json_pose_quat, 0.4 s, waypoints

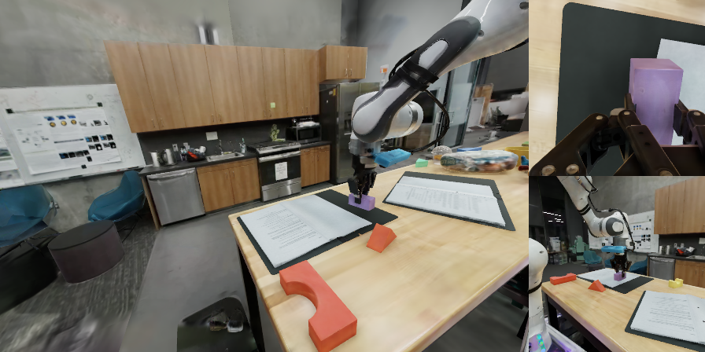R 460 -88 68, -1 2 -100, 2 100 2, 31. Camera 152 499 369, 81 -51 -30, -56 -82 -10
{"arm": {"position": [0.460, -0.088, 0.068], "rotation": [0.004, -0.008, -1.000, -0.011], "gripper": 0.031}}

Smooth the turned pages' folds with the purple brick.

{"arm": {"position": [0.445, -0.022, 0.077], "rotation": [0.000, -0.041, -0.999, -0.002], "gripper": 0.000}}
